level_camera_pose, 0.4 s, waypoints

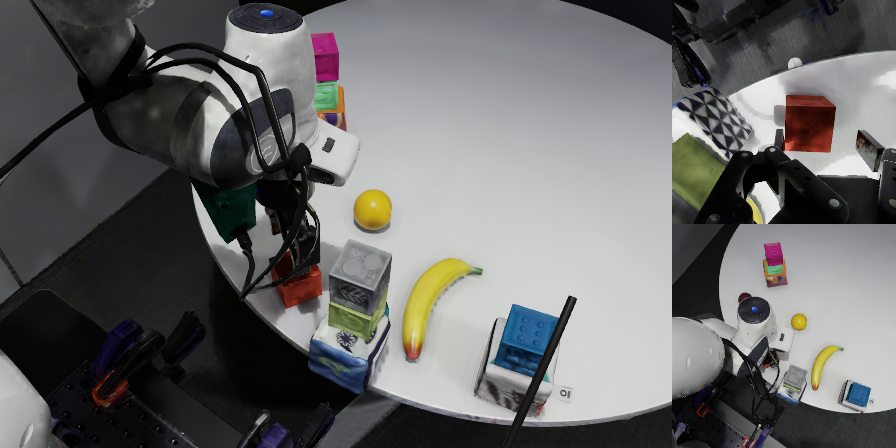R -60 674 520, 1 100 -2, -45 2 89, 73. Camera 754, 0 77 64, 100 0 0
R485669380501600498455502589073

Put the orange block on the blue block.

R484683377500600500456500590073
